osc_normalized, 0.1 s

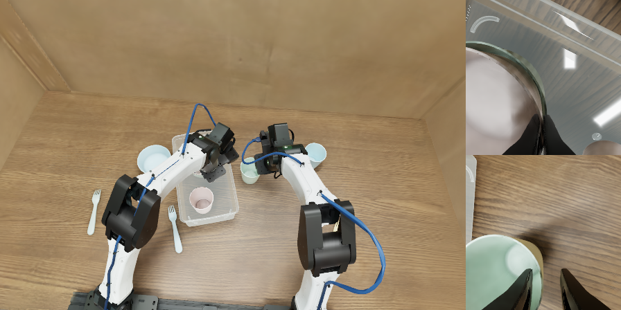R 454 -133 87, 34 20 -92, 32 -94 -8, 24. L 423 44 69, 22 2 -98, -75 -63 -18, 4. Camera 19 -40 924, 48 1 -88, 7 -100 2

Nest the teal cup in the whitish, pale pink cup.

[0.000, 0.000, 0.000, 0.000, 0.000, -0.007, 0.66, 0.001, -0.001, 0.003, 0.000, 0.000, 0.000, 1.00]
